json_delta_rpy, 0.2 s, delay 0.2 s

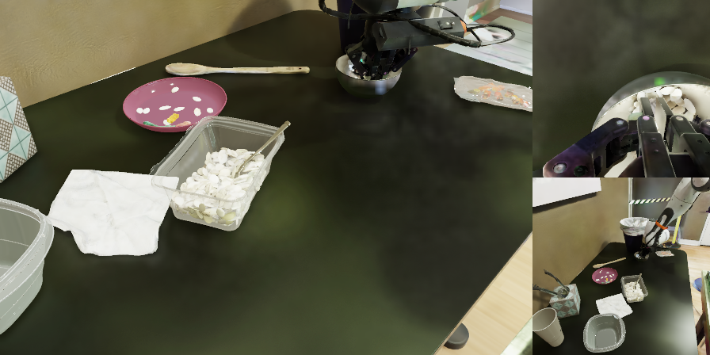R 546 -354 28, 20 -11 -97, 47 88 -1, 11. Camera 67 311 435, 60 -50 -62, -65 -76 -1

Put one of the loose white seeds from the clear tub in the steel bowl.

{"arm": {"position": {"x": 0.0, "y": 0.0, "z": -0.6}, "grip": 0.00}}
